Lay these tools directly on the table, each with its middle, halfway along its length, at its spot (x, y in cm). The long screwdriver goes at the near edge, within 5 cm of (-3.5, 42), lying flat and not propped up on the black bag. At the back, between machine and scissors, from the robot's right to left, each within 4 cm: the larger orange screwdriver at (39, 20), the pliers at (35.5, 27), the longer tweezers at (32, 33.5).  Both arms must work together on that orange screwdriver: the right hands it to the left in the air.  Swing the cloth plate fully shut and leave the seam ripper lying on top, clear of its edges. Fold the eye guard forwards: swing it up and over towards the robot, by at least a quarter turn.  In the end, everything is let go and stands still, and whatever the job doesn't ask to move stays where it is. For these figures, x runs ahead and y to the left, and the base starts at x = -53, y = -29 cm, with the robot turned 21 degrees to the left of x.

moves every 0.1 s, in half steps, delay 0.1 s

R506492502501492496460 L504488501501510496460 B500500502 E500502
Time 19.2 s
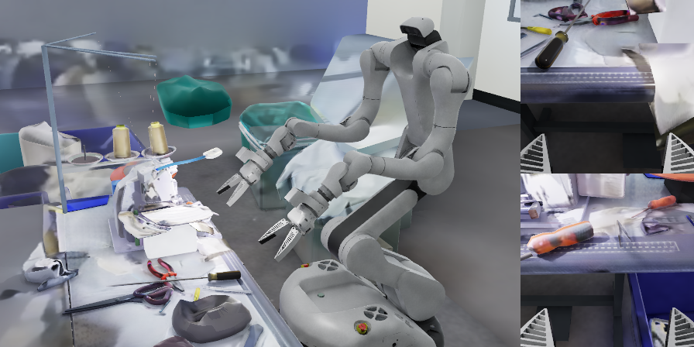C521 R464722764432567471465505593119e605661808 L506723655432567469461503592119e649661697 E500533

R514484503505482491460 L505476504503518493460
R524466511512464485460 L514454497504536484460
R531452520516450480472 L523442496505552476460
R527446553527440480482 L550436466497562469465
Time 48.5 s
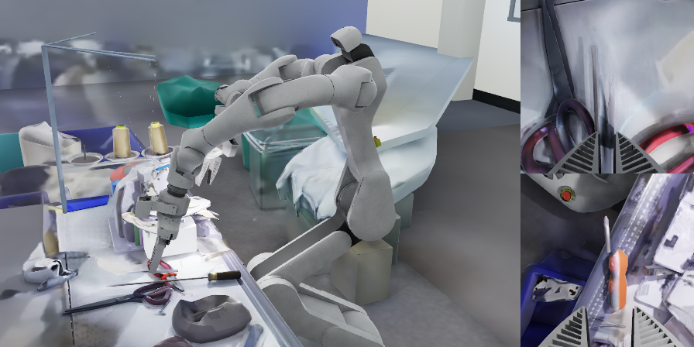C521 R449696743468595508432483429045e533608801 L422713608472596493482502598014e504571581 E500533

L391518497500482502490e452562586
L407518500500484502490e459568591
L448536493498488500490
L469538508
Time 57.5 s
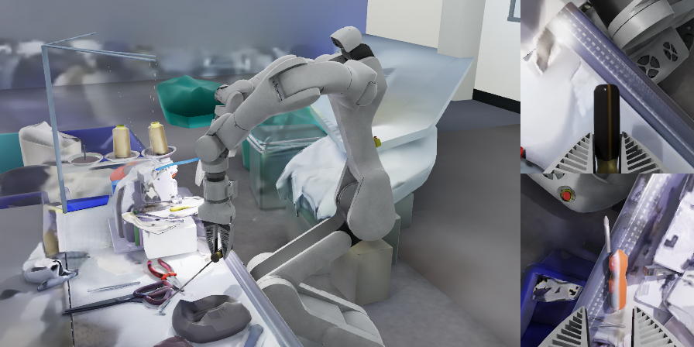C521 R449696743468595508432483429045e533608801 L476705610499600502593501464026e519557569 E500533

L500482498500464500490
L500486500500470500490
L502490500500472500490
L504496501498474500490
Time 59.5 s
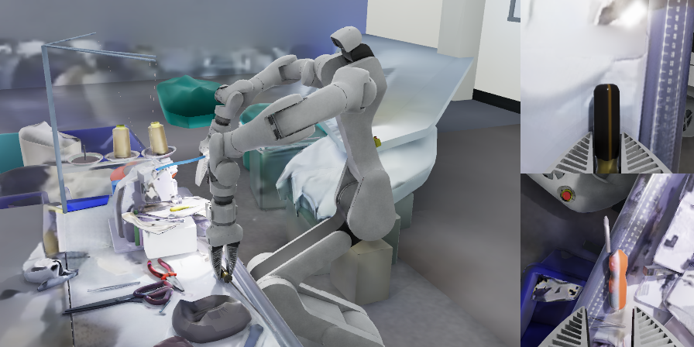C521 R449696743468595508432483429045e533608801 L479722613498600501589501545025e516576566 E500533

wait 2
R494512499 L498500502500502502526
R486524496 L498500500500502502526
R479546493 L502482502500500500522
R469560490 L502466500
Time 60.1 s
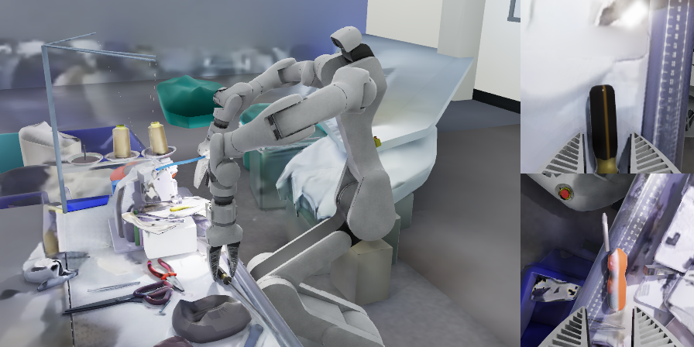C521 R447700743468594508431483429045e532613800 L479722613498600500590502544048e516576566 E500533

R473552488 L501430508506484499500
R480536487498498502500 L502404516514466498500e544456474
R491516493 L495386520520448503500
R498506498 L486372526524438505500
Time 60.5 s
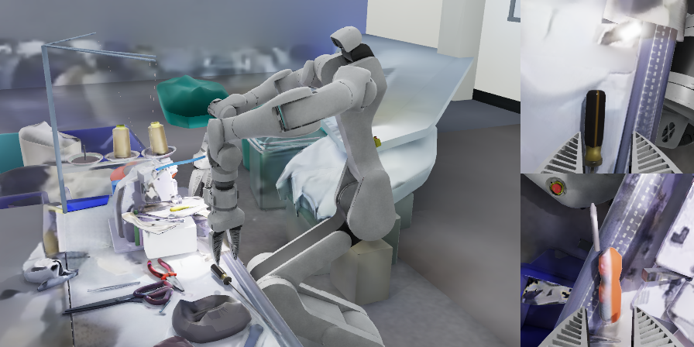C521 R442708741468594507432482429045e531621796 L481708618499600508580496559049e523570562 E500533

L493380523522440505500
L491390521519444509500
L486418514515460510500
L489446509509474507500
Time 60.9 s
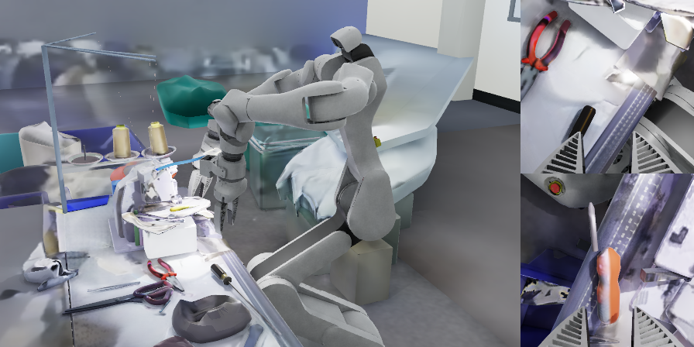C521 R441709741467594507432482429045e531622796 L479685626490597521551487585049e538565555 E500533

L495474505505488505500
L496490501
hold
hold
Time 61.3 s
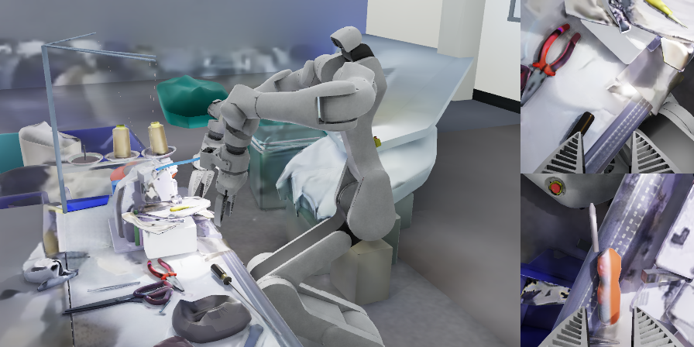C521 R442709741467594507432482429045e531622796 L478681628486596523544485589049e544565553 E500533

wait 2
R494520499500498498500
R488538500500496498500
R484534496
R486526496500498500500
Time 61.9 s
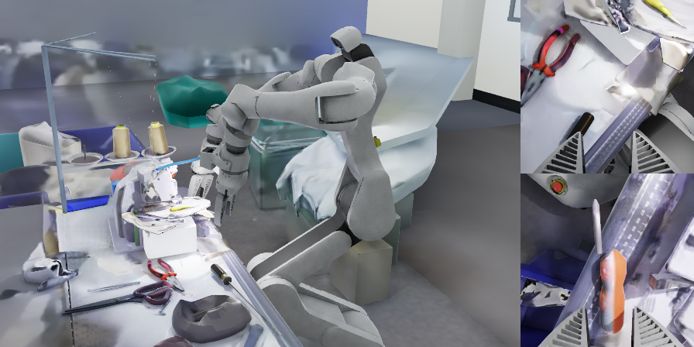C521 R441714742469595507433483428045e531624795 L478680628485596524544485589049e544565553 E500533

R490518497
R490512497
R492508497
R492506497e494494501
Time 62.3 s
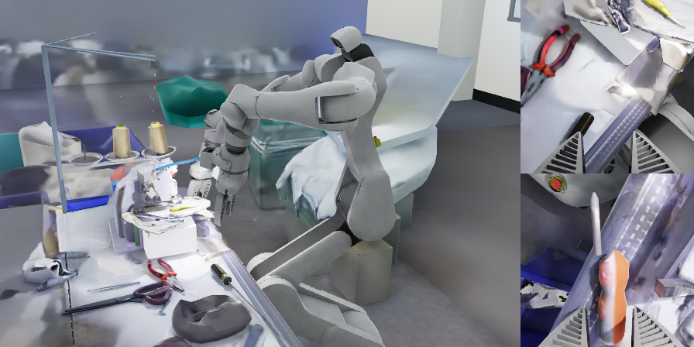C521 R439719742469595507433483427045e530627793 L478680628485596524544485588049e544565553 E500533

R494504497e494492503
R486494502
R492498501
R496498499
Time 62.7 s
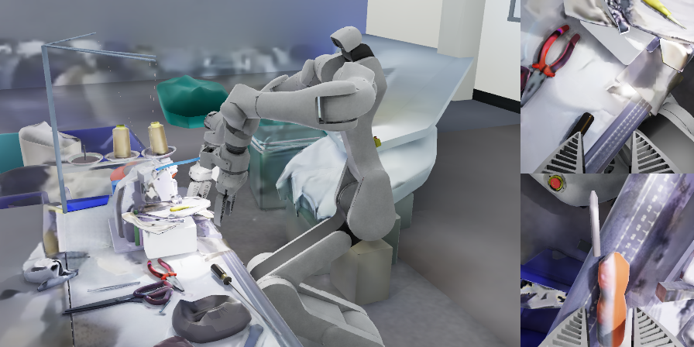C521 R439720741469595507434484427045e530626793 L478680628485596524544485588049e544565553 E500533

R496496499
R496496499
R496496499
R496496499
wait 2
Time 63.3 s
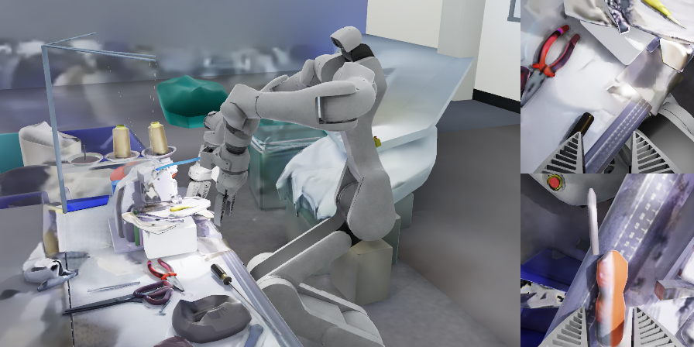C521 R438720741468595507434483427045e529626793 L478680628485596524544485588049e544565553 E500533

hold
hold
R500500500500500500460
R500500500500500500460
R500500500500500500473
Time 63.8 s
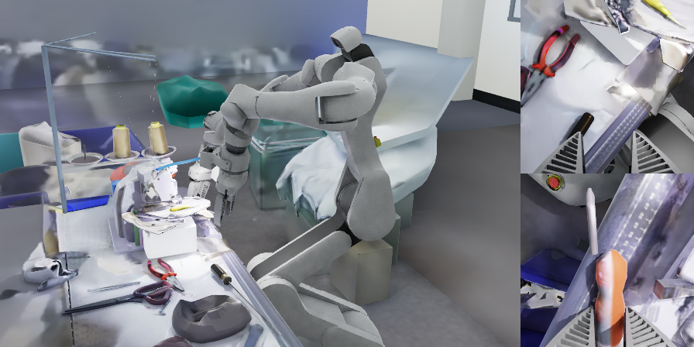C521 R438720741468595507434483427028e529626793 L478680628485596524544485588049e544565553 E500533

R500500500500498500473
R500500500500498500473
R514494504
R525486507
R529458512506502497490
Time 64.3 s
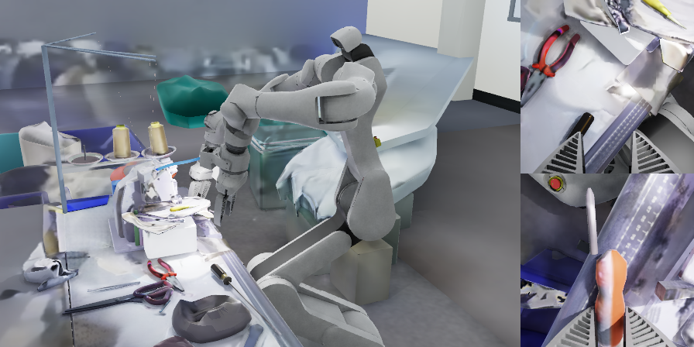C521 R440719742468595506434483427028e530625794 L478680628485596524544485588049e544565553 E500533

R530436514511504493490
R535418495513506490490
R543412484518508488490
R508408487515508496490e405358501
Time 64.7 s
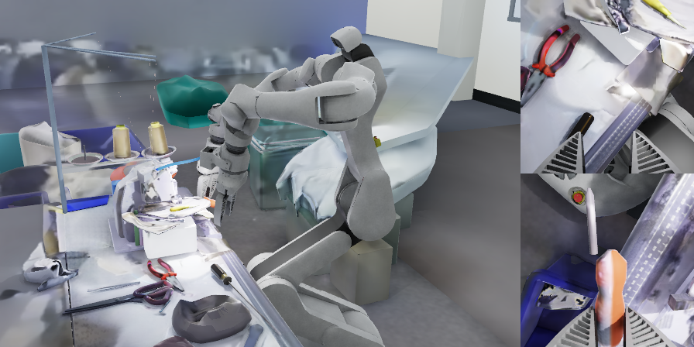C521 R450713741476596512433493426028e527619795 L478680628485596524544485588049e544565553 E500533

R524382475521512495490e368314478
R553364463528514490490e330270441
R574360445523510495490e345284439
R586360447522506503490e365296438
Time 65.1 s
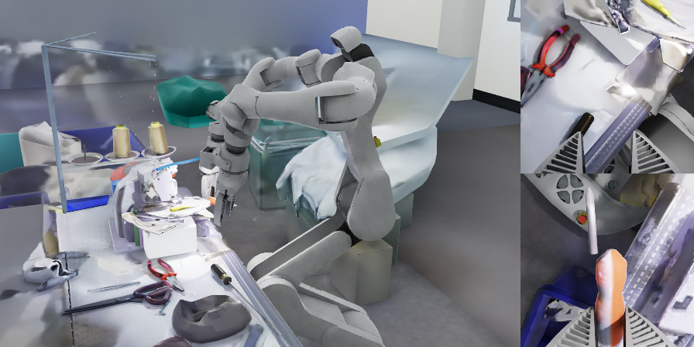C521 R457708729484598513432498427028e513607792 L478680628485596524544485588049e544565553 E500533

R588378445512500514490e396326446
R581402436499496520490e424370451
R556430411487490522490e446430452
R543464393478486517490
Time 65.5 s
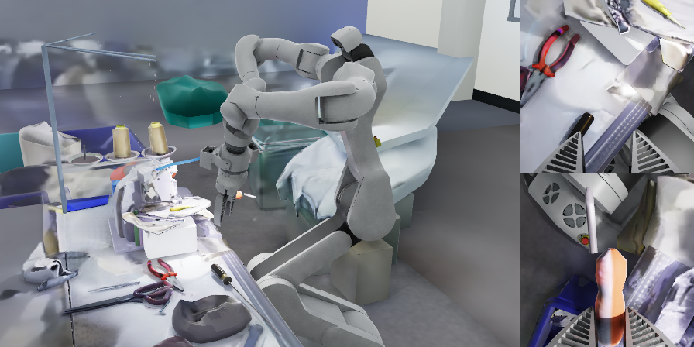C521 R474692714479597512433495426028e497587784 L478680628485596524544485588049e544565553 E500533

R541482387474486511490
R534482381474486511490e459524444
R516480379475486509490e461524444
R508478380475486507490
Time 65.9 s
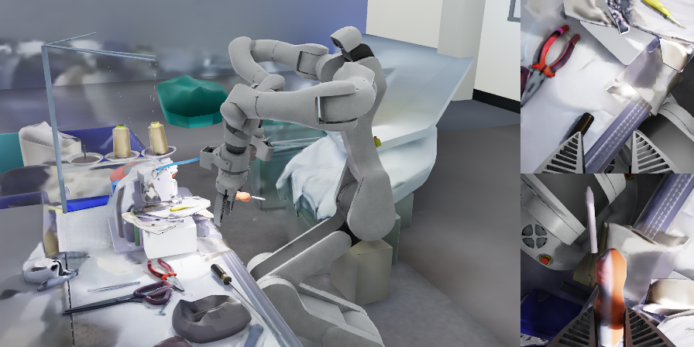C521 R479687693470595495440477423028e490588775 L478680628485596524544485588049e544565553 E500533

R492482382475488507490
R481488382475488507490
R474504381465494505490
R469520385455500502490
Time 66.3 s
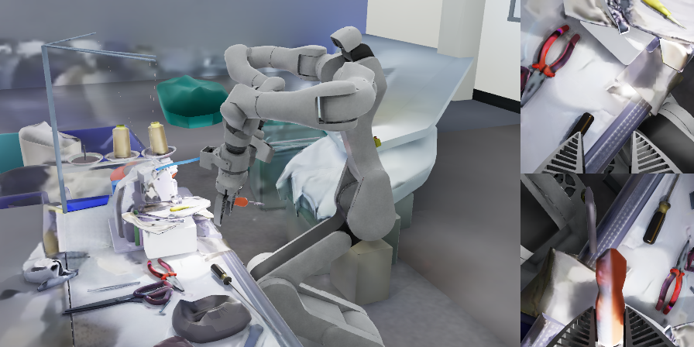C521 R475683665465589472449457426028e487597769 L478680628485596524544485588049e544565553 E500533

R465544400449510503490
R460558410443518504490
R469566427451518506490
R477570442459514507490
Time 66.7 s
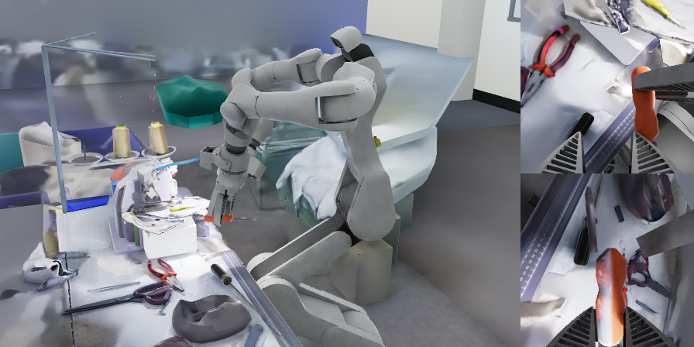C521 R464689643456570444448429452028e498617774 L478680628485596524544485588049e544565553 E500533

R490550456471508506490e563580498
R500536472481506504490e545556494
R504518482490502501490
R507506491
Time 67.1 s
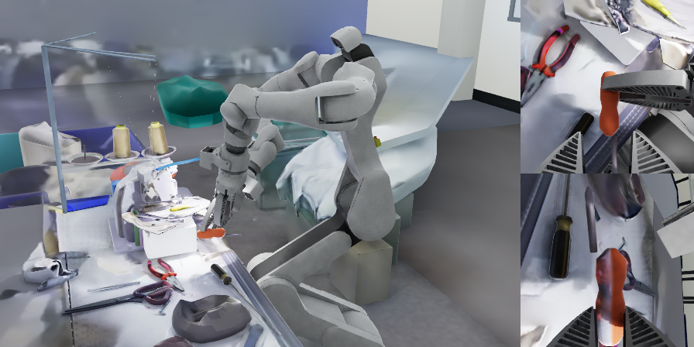C521 R460697635449557435449420469027e509632775 L478680628485596524544485588049e544565553 E500533

R503496494
R501496496
R501496496
R501496496
hold
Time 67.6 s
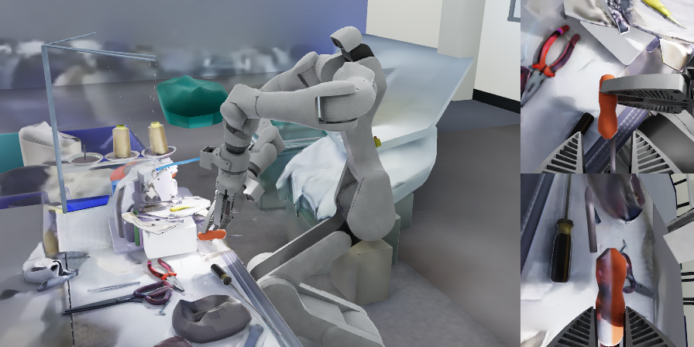C521 R461698635450556434449419470027e509632775 L478680628485596524544485588049e544565553 E500533

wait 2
L500512502
L497522506
L500542514
L500558516
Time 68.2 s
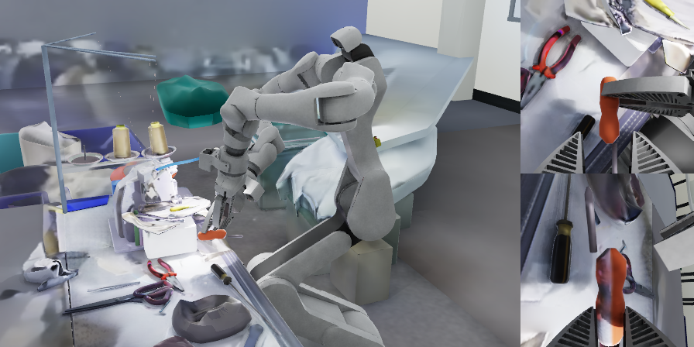C521 R461697634450556434449419470027e510632775 L477683628484596523544486589049e542565553 E500533

L500556516
L500546514
L501538510
L499534508
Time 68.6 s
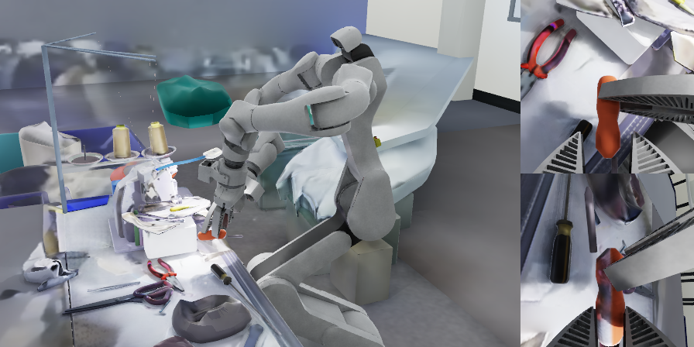C521 R461697634450556434449419470027e510632775 L476692631485596523544486588049e538568554 E500533

L501520504
L504510503
L502504500
L502504500
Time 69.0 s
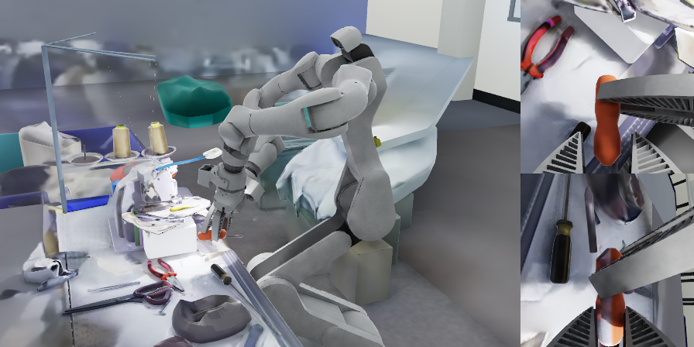C521 R461697634450556434449419470027e510632775 L475695632485596524544485588049e536570555 E500533

L502504498
L502504498
hold
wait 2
L500500500500500498460
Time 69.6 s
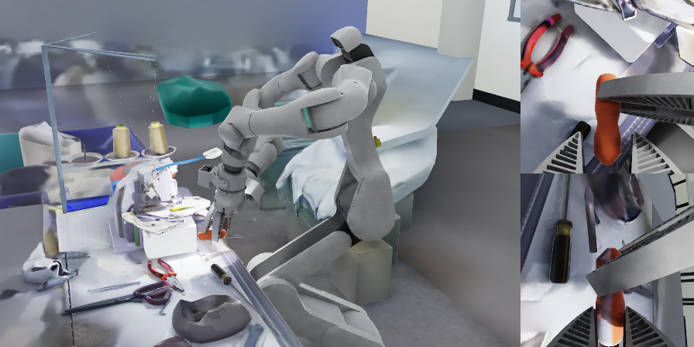C521 R461697634450556434449419470027e510632775 L476696632485596524544485588049e535570555 E500533

L500500500500500500460
L502500500498500500472
L502500500498500500474
L502500500500500500474
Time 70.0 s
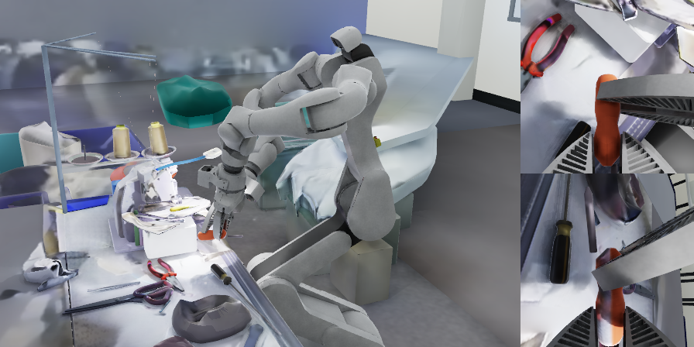C521 R461697634450556434449419470027e510632775 L475696632485596523544485589027e535570555 E500533

L502500500500500500474
hold
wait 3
R500500500500500500524
R500500500500500500524
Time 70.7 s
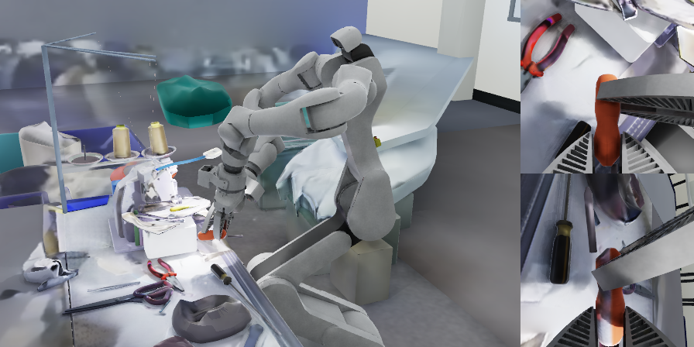C521 R461697634450556434449419470028e510632775 L476696632485596523544485589027e535570555 E500533

R500500500500500500521
hold
hold
hold
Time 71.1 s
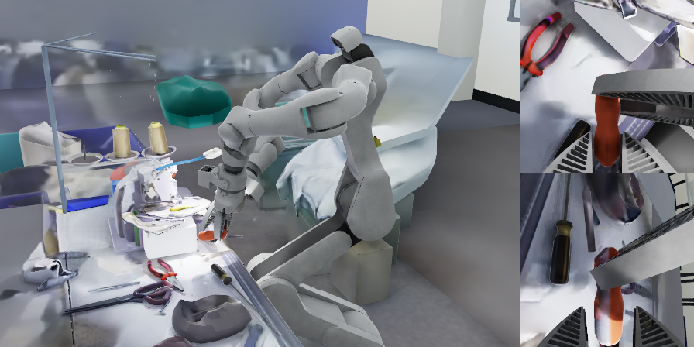C521 R461697634450556434449419470049e510632775 L476696632486596523544485589027e535570555 E500533

hold
R507492511
R515484520
R530470544508500497500
R540458562515498494500
R542442580540492487500 L485504494
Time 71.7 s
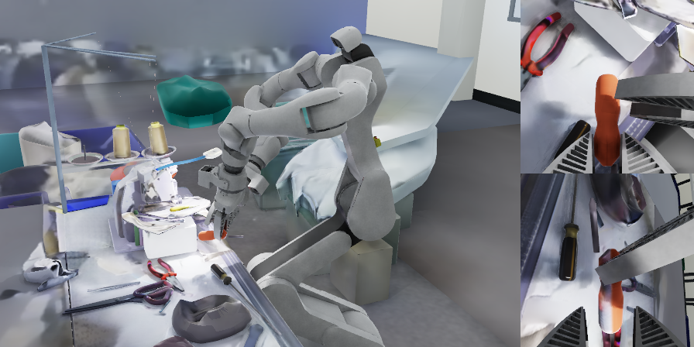C521 R466693640451559436448421467049e508627778 L476696632486596523544485589027e535570555 E500533

R544438597565488482500 L471508488500500502490
R534436593568486489500 L445518474499500506490
R534454595566486493500e386374414 L424526466501500510490
R516468563544488500500 L405532459500500512490
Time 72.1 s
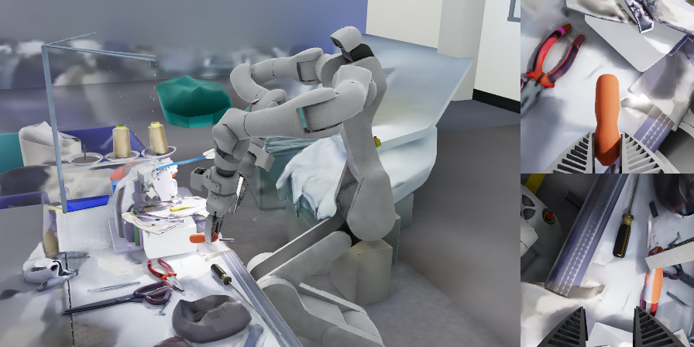C521 R476685660464586463443448436049e493610772 L467698628482596523545487588027e532570556 E500533

R511486538528492502500 L393536455500500512490
R507498521514496500500 L386536464500500512490
R503500508 L382536474500500512490
R505504507 L378534492500502512490
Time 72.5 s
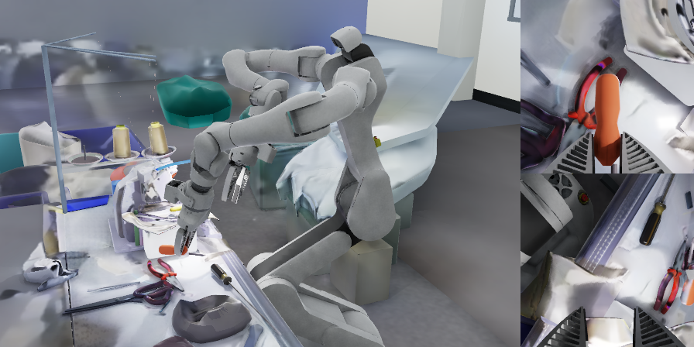C521 R477682667465590476447459426049e484598764 L444704620473594523546491588027e524573560 E500533

R505504507 L378532504500502514490
R505504505 L380528524500502514490e438544552
R505504505e495492493 L382526539500502514490e437550560
R504504503e495490493 L396536551501502510490
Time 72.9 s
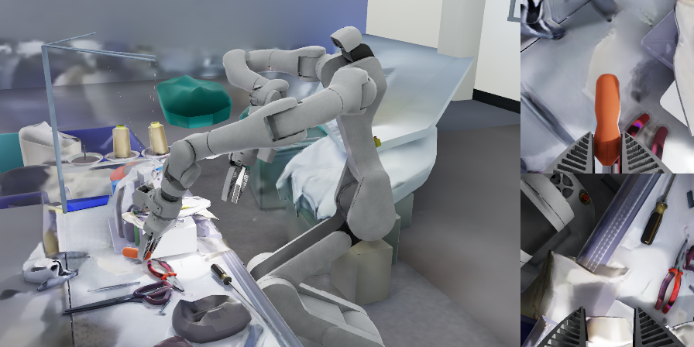C521 R478682668465591477446460425049e484598764 L417708621463590523547497588027e511579571 E500533

L395528559501502510490
R504502503 L397520561500502512490
L403518558500502512490
L429530545501502508490
